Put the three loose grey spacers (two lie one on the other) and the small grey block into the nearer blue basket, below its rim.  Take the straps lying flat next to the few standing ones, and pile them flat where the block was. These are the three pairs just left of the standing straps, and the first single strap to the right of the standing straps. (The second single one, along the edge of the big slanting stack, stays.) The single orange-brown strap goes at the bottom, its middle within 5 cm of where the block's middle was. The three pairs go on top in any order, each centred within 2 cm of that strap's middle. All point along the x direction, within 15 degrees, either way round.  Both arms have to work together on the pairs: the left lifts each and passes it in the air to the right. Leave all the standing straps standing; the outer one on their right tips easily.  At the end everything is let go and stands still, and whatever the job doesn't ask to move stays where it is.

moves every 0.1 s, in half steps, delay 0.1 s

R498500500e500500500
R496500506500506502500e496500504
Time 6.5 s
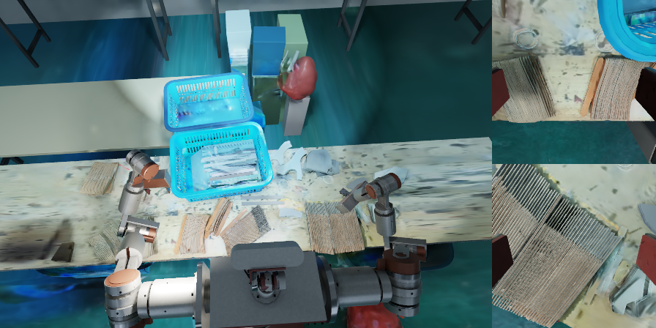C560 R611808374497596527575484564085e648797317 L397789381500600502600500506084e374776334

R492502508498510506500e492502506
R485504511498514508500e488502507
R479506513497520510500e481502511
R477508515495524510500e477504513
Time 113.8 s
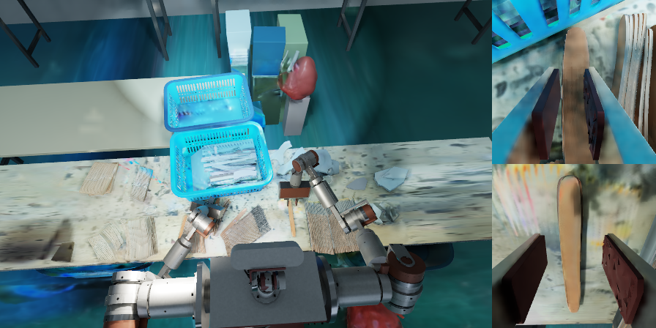C560 R555840384501598480600499503037e605791341 L454844386517585550595500468025e404815284

L500490496500500500505
hold
hold
hold
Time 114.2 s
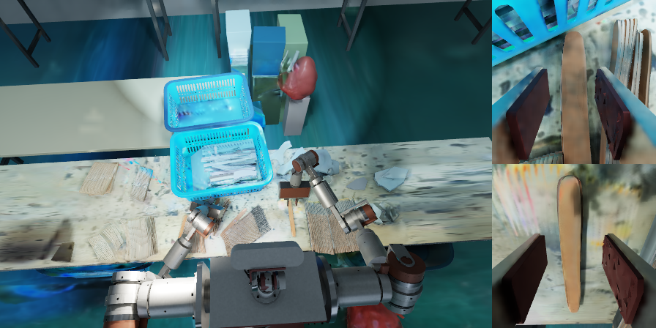C560 R555840384501598480600499503037e605791341 L454842386517585550595500468030e405815284

L498508494500498500500
L499518488500496500500
L499526490
L496526496
L494518500
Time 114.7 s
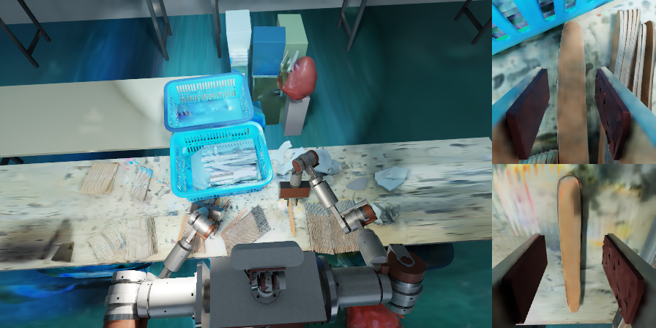C560 R555840384501598480600499503037e605791341 L454845384516584551595500469030e405816282

L496514500
L500516500
L500510500
hold
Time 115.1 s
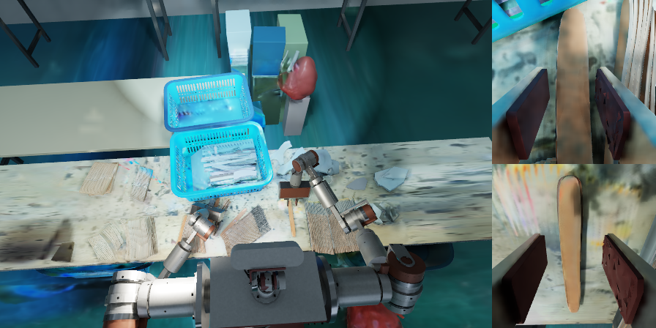C560 R555840384501598480600499503037e605791341 L454848384516584551595500470030e404816280

L500500500500498500495
L500502498500498500495
L500502498500500500489
L500500500500500500489
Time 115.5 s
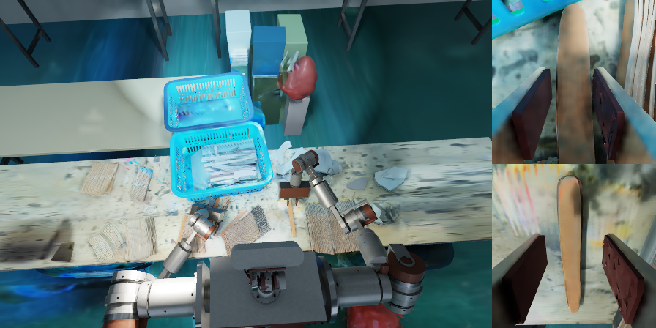C560 R555840384501598480600499503037e605791341 L453848384516585551595500470023e404816280

L500500500500500500489
L500500500500500500495
L500500500500500500495
L502488500500500500495
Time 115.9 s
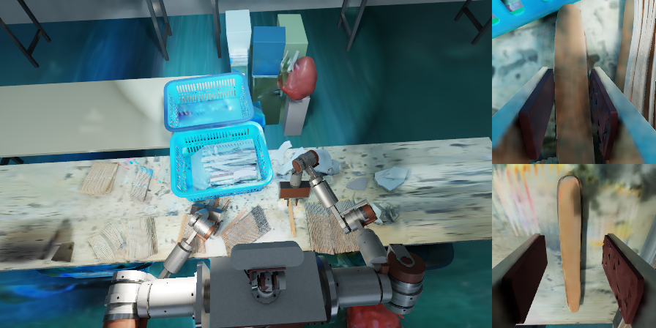C560 R555840384501598480600499503037e605791341 L453848384516585551595500470022e404816280

L504476498500500500505
L502478498
L500480496
L498476494
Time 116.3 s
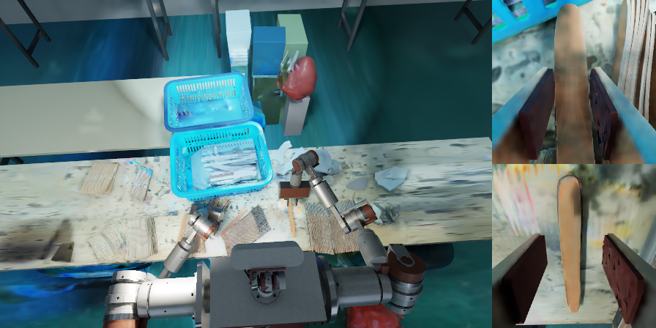C560 R555840384501598480600499503037e605791341 L453846383515585551596500471022e404816281

L498474494
L498474494
L500486496
hold
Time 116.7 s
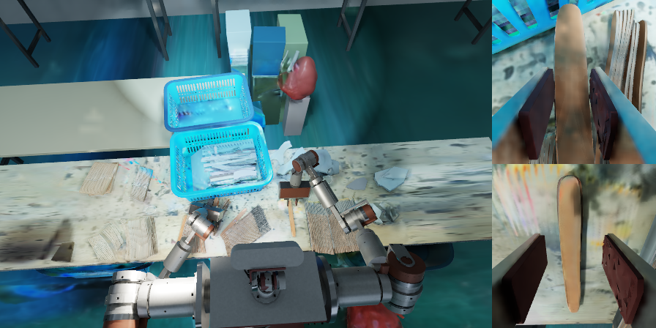C560 R555840384501598480600499503037e605791341 L453840382516585551596500471022e405816282

hold
hold
L531504488500508500500e510502499
L611512452498526500500e536504494
L689512412496544500500e567504490
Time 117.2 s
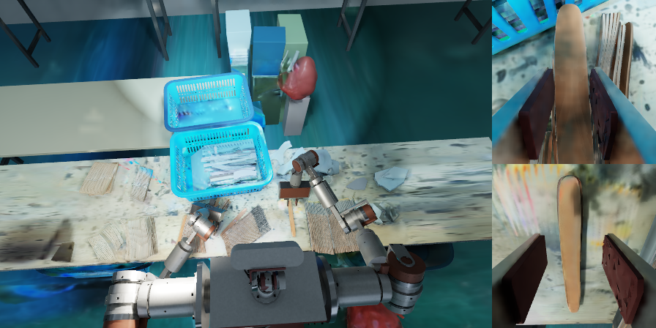C560 R555840384501598480600499503037e605791341 L463841378520585549593500462022e410816282

L722502386498554500500e585502487
L702488387502550498500e577498484
L633484419502532498500e553498489
L550492467502512500500e520498495
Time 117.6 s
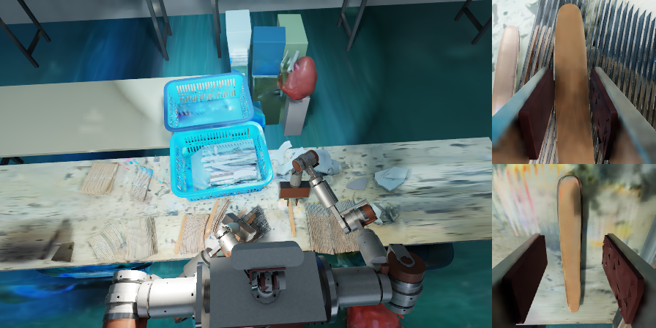C560 R555840384501598480600499503037e605791341 L501840358535585540576500435022e421816280

L510498495
hold
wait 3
R496500498500502500500e498500500
R484500493500508500500e492502498
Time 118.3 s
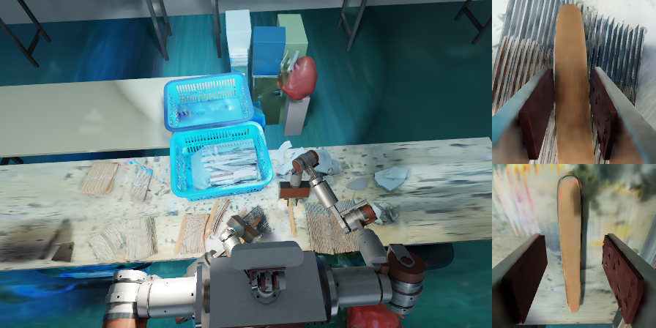C560 R555840384501598480600499502037e604791341 L504839356536584540574500433022e424816279

R469500488500514500500e482504493
R453500481502520500500e472508491
R439498475502524500500e467510486
R432498468502528500500e461508484
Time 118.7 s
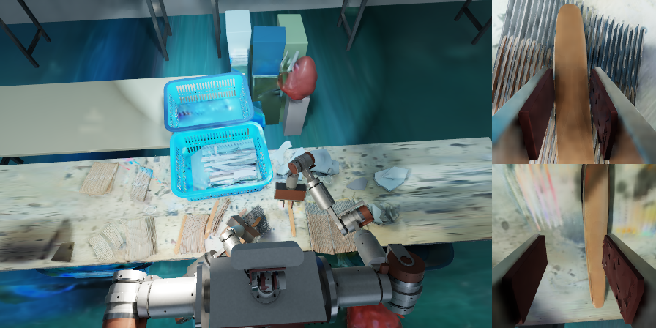C560 R546840380498598480599499487037e599792339 L504839356536584540574500433022e424816279

R424496464502532500500e457510482
R420494462502534500500e453508479
R418490460500534500500e451508479
R420488458500534502500e453506477
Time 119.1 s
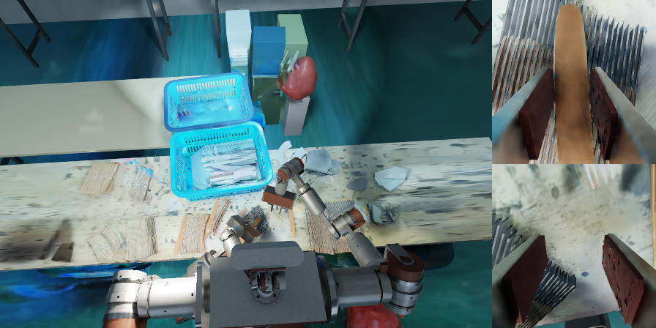C560 R531839373494598482593499464037e592794336 L504839356536584540574500433022e424816279

R424488458500532502500e457506478
R430488460500530502500e459506478
R438486463498526502500e465504480
R450488469498522502500e471502482
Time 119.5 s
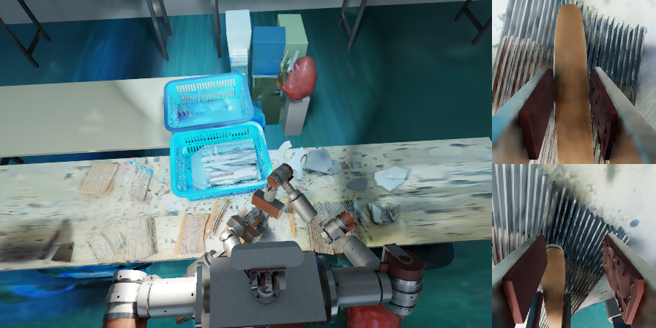C560 R516836365489598484581499442037e583795331 L504839356536584540574500433022e424816279

R463490478500516502500e479502487
R479494487500510502500e488502491
R492498494e496502496
hold
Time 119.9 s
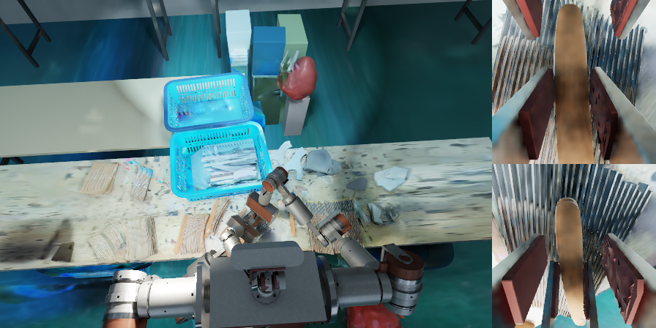C560 R510835361486598485575500433037e579795329 L504839356536584540574500433022e424816279

hold
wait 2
R498510502
R496522502
R498526500
